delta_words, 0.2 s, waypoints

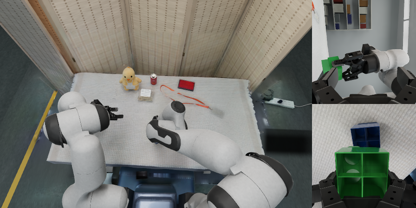R 6 983 369, -29 96 0, 41 13 -90, 60. L -208 911 457, 98 -18 -2, -18 -98 0, 85. Camera 1147, 1 87 49, 100 -1 0

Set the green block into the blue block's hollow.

R right 3 down 27 away 4 ccw 3 tipright 8 close 40 L tipaway 0 open 1
